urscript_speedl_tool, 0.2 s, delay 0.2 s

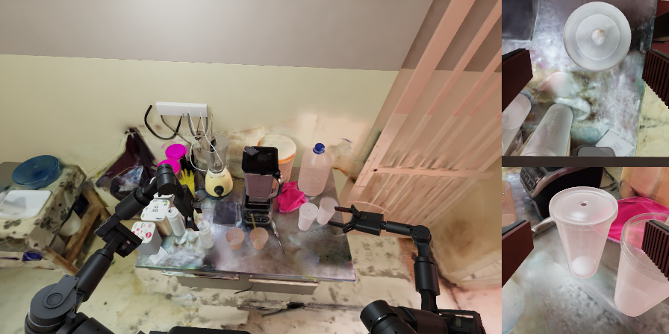R 410 1026 630, -77 43 48, 52 -2 85, 83. L -226 1007 579, 19 98 0, -1 0 -100, 84. Camera 1228, 1 74 68, 100 -2 0

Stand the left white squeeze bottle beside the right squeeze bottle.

speedl(in_tool([0.000, 0.000, 0.000, 0.00, 0.00, 0.00]), a=5) # right
rq_move(2) # right
speedl(in_tool([-0.224, -0.115, -0.057, 0.00, 0.00, 0.00]), a=5) # left
rq_move(3) # left
